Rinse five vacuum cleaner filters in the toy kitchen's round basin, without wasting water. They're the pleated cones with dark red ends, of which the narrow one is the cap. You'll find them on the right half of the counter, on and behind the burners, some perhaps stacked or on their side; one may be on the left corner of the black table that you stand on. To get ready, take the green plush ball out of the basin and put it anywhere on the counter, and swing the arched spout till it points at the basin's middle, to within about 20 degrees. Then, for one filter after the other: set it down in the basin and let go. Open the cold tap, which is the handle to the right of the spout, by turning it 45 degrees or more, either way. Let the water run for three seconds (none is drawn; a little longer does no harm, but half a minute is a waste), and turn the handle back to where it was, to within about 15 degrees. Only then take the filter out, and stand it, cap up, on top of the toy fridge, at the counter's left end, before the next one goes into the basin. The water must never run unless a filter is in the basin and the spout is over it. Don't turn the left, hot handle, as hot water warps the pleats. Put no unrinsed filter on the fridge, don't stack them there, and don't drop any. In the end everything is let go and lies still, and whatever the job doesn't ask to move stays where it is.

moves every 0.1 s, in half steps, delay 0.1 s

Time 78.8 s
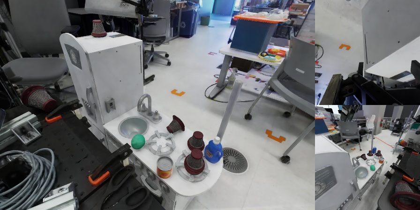C537 R471538411500582557400496506078e406419309

R541518449506504504500
R541520449506504506500
R547528443504502506500
R539522455504502506500e514504504
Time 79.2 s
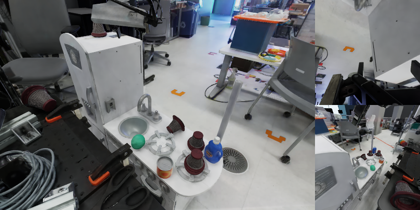C537 R478543403501582557400496508078e409419308

R545526455504504504500e512508512
R549536453
R555546449500504502500
R547542459
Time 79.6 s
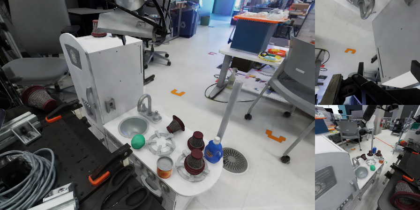C537 R483547395500582557401494509078e411419308

R553544459
R555548459500504500500
R561554455
R553544465500504500500
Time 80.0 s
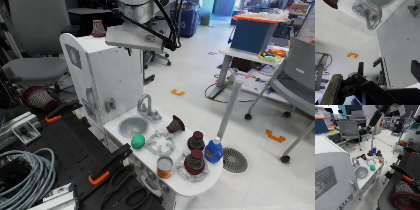C537 R489553387501583555401495509078e414422311

R557546465500504500500
R561548465500504500500
R569552460500504500500
R561544471
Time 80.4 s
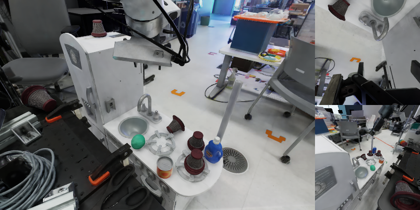C537 R494560379501585553401495510078e417425314

R565546469500504500500
R567550467500504498500
R571556460498504498500
R561546471
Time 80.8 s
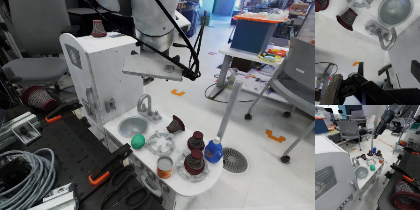C537 R501567372501586551401495511078e421429318

R565548469
R567550467500504498500
R573556458500506498500
R563548469
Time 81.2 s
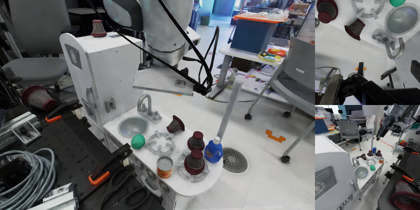C537 R507574365502587549401496512078e425434321

R565550467500504500500
R567554465500504500500
R571558458500504498500
R561550469
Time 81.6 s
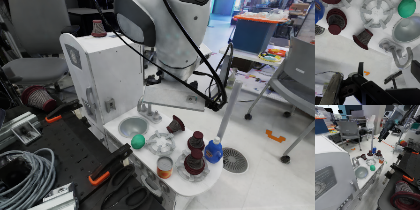C537 R514581358502588547401496513078e431440324

R563554467500504498500
R565556465
R571562460500504498500
R561552469e542564515
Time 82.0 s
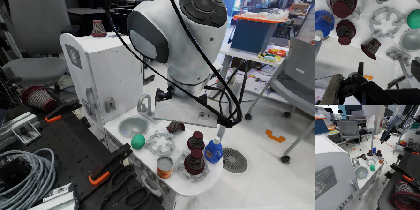C537 R520588351503590544401497514078e436446326

R563556467502504500500
R563560467500504498500
R571566458
R561554469
